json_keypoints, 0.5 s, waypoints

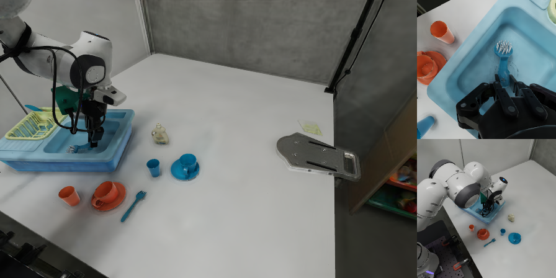R 543 207 71, -31 18 -93, 49 87 0, 26. Camera 218 -364 564, 68 29 -67, 39 -92 1
{"arm": {"points": [580.5, 185.4, 183.2, 531.3, 186.9, 71.4, 554.2, 227.2, 71.4]}}

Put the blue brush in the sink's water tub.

{"arm": {"points": [579.8, 185.8, 182.5, 539.7, 198.1, 69.6, 549.7, 215.5, 69.7]}}
